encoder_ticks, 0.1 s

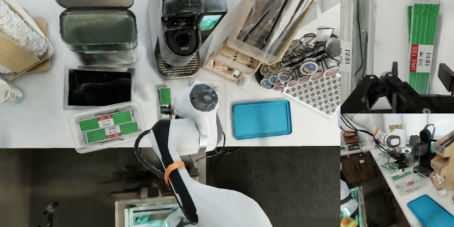R joints -4 1 10 -133 1 134 2, 503 56 95, -2 2 -100, -4 100 2, 62. Camera 447 205 891, 6 -16 -98, -2 -99 16
1999,2064,2165,535,2058,3572,2075,62

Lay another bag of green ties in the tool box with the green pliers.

2009,2077,2172,528,2044,3601,2101,63
